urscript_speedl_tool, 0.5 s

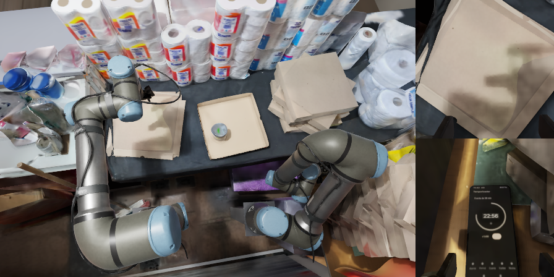R 659 1299 191, 56 82 13, 22 0 -98, 87. L -282 913 415, -9 99 6, 85 5 53, 88. Camera 1381, 2 96 28, 100 -2 0

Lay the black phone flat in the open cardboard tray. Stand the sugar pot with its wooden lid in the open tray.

speedl(in_tool([0.000, 0.000, 0.000, 0.00, 0.00, 0.00]), a=5) # right
rq_move(1) # right
speedl(in_tool([0.199, -0.233, -0.058, -0.05, -0.17, 0.40]), a=5) # left
rq_move(0) # left
